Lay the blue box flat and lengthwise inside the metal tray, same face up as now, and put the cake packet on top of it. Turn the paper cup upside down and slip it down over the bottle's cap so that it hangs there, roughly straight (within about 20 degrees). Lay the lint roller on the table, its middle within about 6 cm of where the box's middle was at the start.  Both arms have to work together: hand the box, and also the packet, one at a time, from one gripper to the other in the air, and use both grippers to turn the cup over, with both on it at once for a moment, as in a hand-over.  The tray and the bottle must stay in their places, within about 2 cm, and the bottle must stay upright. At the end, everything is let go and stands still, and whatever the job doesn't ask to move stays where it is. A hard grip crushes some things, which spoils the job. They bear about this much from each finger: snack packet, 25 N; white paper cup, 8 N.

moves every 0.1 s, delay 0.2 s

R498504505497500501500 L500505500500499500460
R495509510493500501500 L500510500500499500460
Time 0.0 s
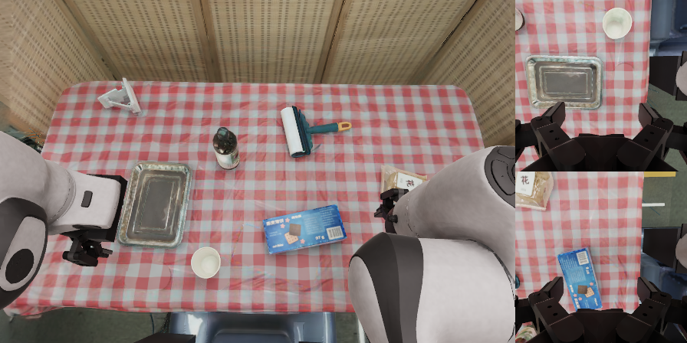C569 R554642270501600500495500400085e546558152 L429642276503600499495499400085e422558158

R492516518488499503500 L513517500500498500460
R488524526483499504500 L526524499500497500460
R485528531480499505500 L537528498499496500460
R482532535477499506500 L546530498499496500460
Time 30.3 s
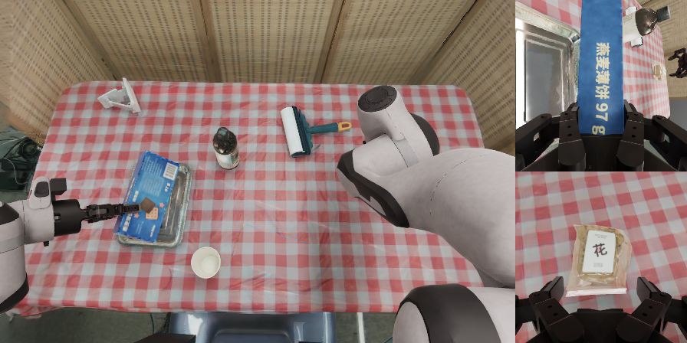C569 R591692321546588488476499403084e552565235 L422680295577558528562422490042e415552211

R502505501 L495522512501496498490
R501504501 L495517512502497499490
R501502501 L496515513502497499490
L497515513502497499490
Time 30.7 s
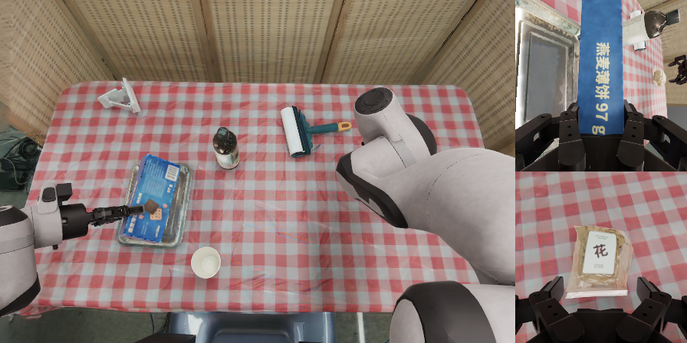C569 R591693321548587488477499403084e551566236 L423685295577556530560420494042e414554217

R501499501 L499516512502496499490
R501498501 L500517512502497499490
L500515510502498499490
L499514510
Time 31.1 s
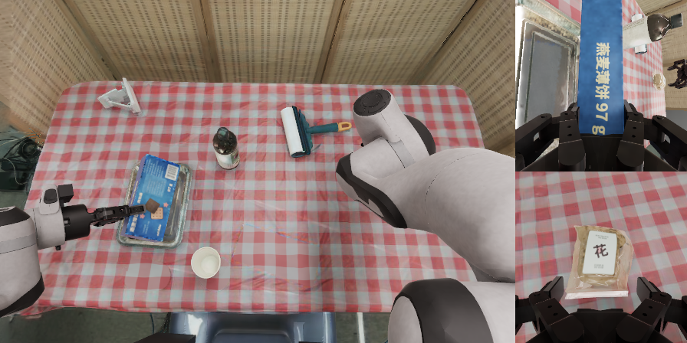C569 R592694321548587488477499403084e551566236 L423686296577555532559419496042e413554219

L499512510
L498510511
L498510511
L498509511
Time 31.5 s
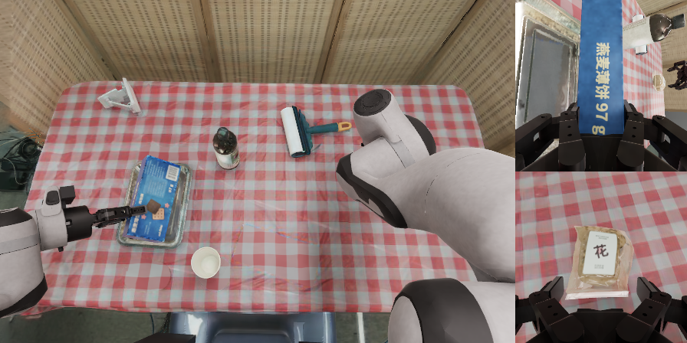C569 R592694322548587488477500403084e551566236 L423688295577554533558419497042e413555220

L498510509
L499508507
L499505504
L499502502
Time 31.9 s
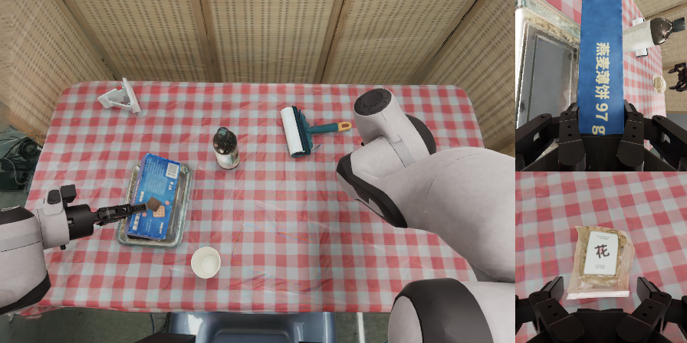C569 R592694322548587488477500403084e551566236 L423689297577554534558419495042e413556222

hold
L499496499
L500496498
L500496498
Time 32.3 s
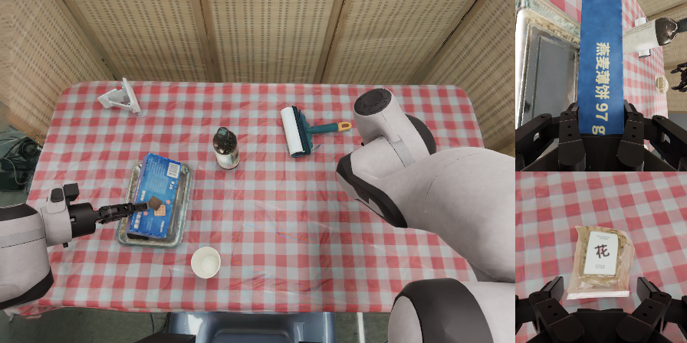C569 R592694322548587488477500403084e551566236 L423691299577554534558419495042e412557225

L500496498
L501496498
L501496498
L501496498
L501497498
L501498498
L501499497
L501500497
hold
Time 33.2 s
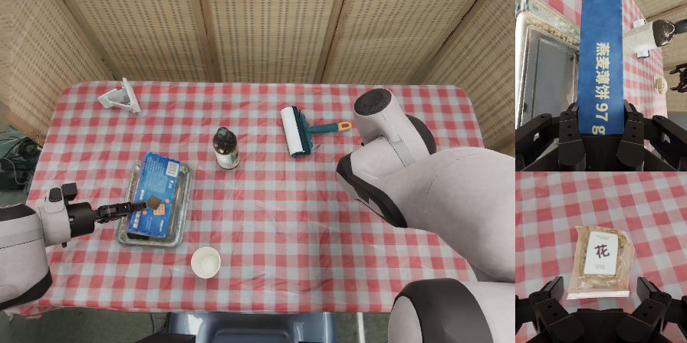C569 R592694322548587488477500403084e551566236 L423690299577553534558419495042e412556224

hold
hold
hold
hold
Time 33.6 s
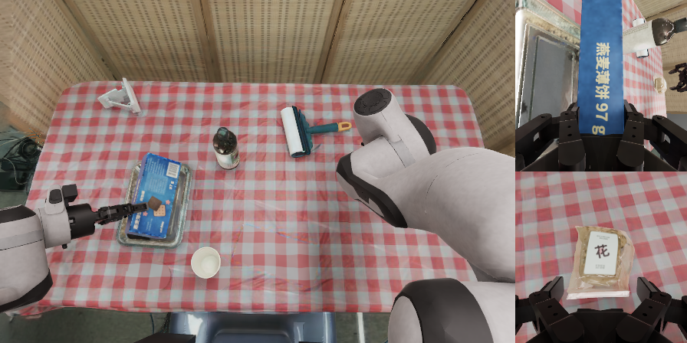C569 R592694322548587488477500403084e551566236 L423690298577553534558419495042e413556224

R500502501500503500500 L499503501
R501505503500506500500 L500505502
R505514503500507500500 L500509502
R509524503501508500500 L500514502
R511533502501507501500 L500518502
R512537502501505501500 L500521502
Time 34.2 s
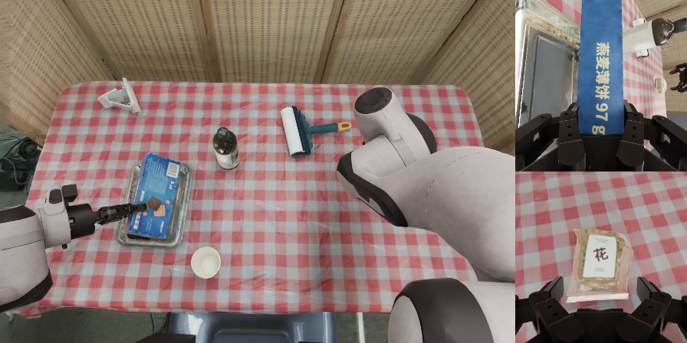C569 R593693321549586487475500403084e551566237 L423690298577553534558419495042e413556224

R511536504501504501500 L500523502
R508528506502503501500 L500520503
R506523507502503500500 L499518504
R505519508503502500500 L498516505
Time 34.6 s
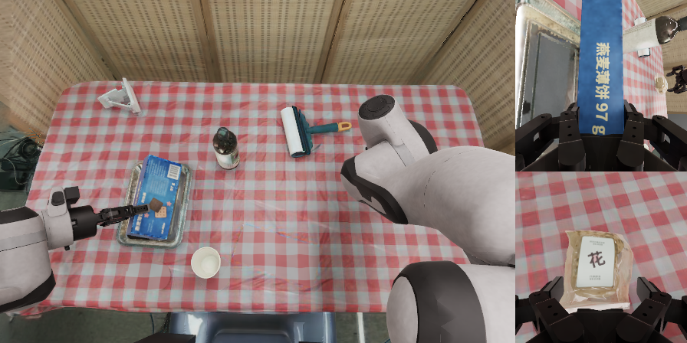C569 R596700319548586484472498404084e553569240 L423692297577553535558419495042e412557225

R505518507503502500500 L498515506
R505519507503502500500 L498515507
R506519506502502500500 L498516507
R506519506 L497516507
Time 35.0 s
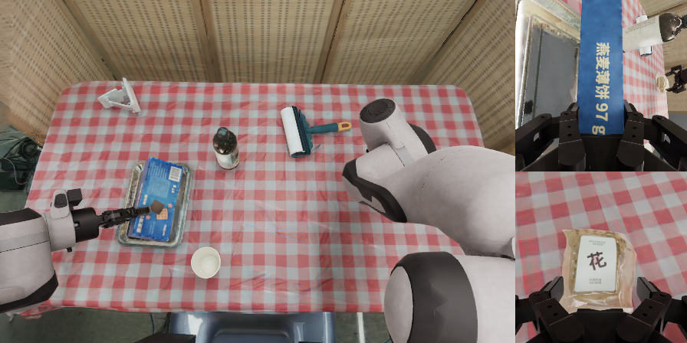C569 R598703319548586484471498404084e553570242 L424694297577553534558419496042e412558227

R506519507 L497516507
R505517508 L497515507
R504515507 L497513507
R503514507 L497512507
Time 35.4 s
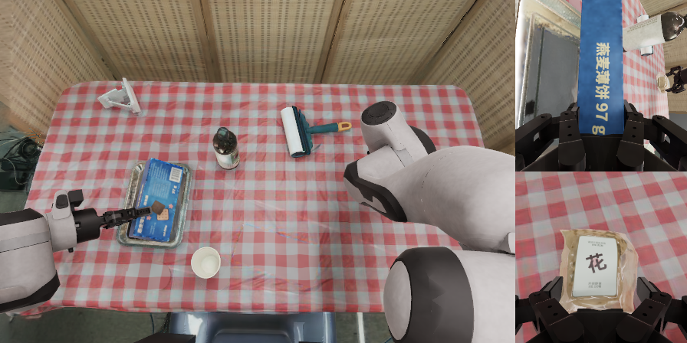C569 R599705319548586483471498404084e553571243 L424695297577553534558419496042e412558228

R502513507 L497511508
R502512507 L498511507
R502512507 L499509504
R502511506 L499506502
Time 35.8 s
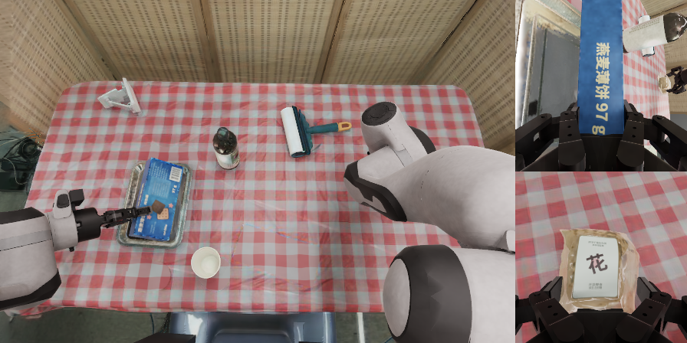C569 R599706319548586483471498404084e554572244 L423697298577553535558419495042e411559230

R502508505
R501504503
R501499502 L500499498
R500497501 L500499498
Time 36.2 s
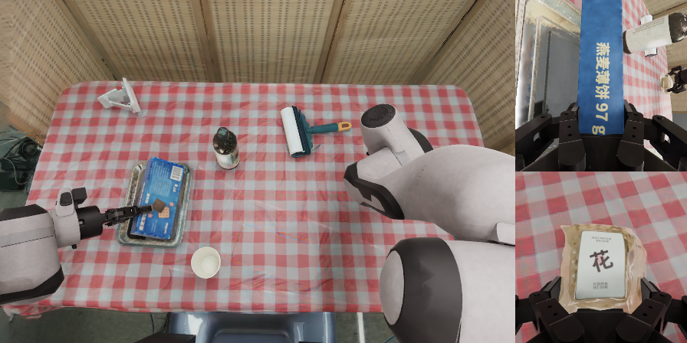C569 R599709320547587484469499405084e554574246 L423699299577553534558419494042e411560232

R499496500 L500499498
R499497498 L500499498
R499497498 L500499498
R499497497 L500499498
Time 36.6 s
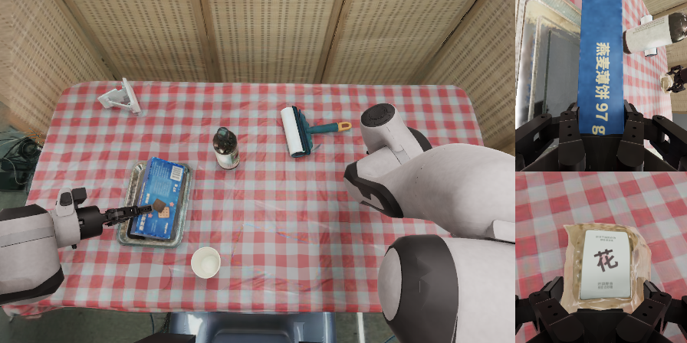C569 R600710321548587484469500405084e554574246 L423699299577553534558419495042e411560232

R499497497 L500499498
R499497497 L500499498
R499497497 L500499498
R499497497 L500499498
R499497497 L500499498
R499497497 L500499498
R499498497 L500499498
R499498497
R499499498
hold
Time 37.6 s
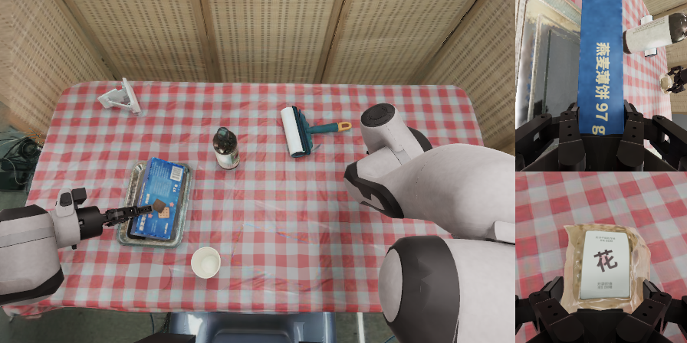C569 R600709321548587485470500405084e554574246 L423699299577553534558419495042e411560232

hold
hold
hold
R501500500500500500484 L499500501500501501540
R501500500500500500484 L499500501500501500540
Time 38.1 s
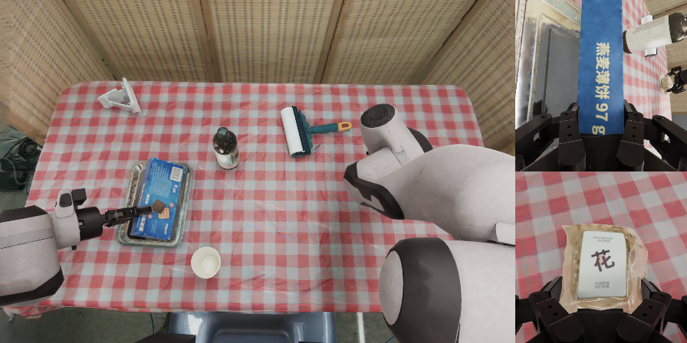C569 R599709320548587485470500405084e554574246 L423699298577553534558419496042e411560232

R500500500500500500485 L499500500500501500540
L501499500500501500535
L502498500501501499524
L502498500501501499512
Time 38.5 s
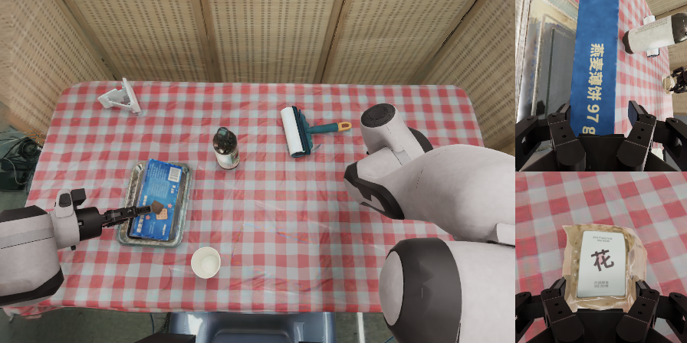C569 R599709321548587485470500405068e554574245 L422699298576554535559419496067e411560232

L502498500
L502498500
L502498500
L502498500
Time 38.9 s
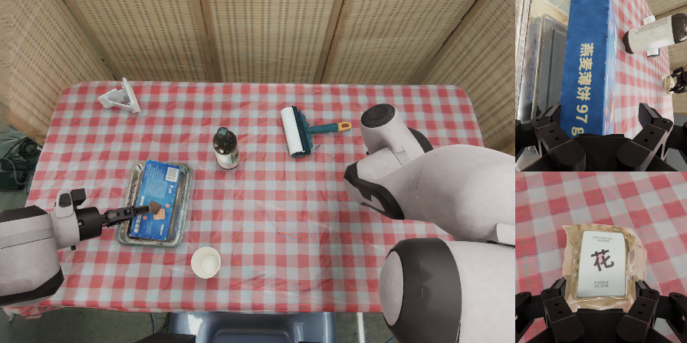C569 R599709320548587485470500405068e554574245 L422699298576555535559419496085e411560232

L502498500
hold
hold
R500495500 L498501500
R500490500 L496503499
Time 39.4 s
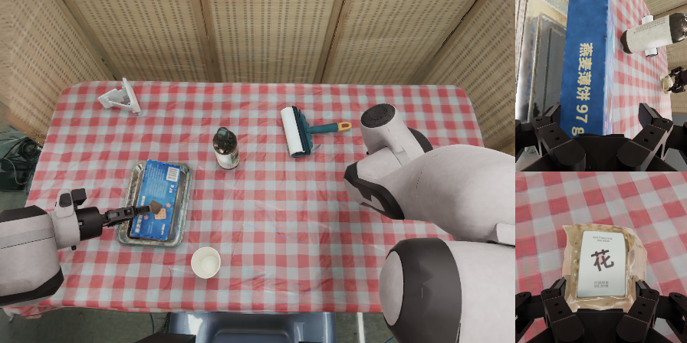C569 R599709320548587485470500405068e554574245 L423699298577554534558419496085e411560232

R500476500 L491505497
R500463500 L487508495
R489455499499493503500 L482507493
R476453498498487506500 L479507492
